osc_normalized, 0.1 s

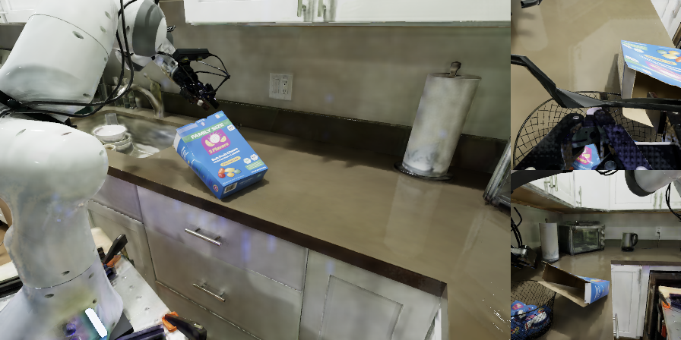R 544 291 191, 12 -82 -56, -98 -17 3, 41. Camera -25 -490 427, 63 63 -45, 71 -70 1

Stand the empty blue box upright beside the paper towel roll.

[-0.004, -0.039, -0.057, 0.002, 0.027, -0.043, 0.06]
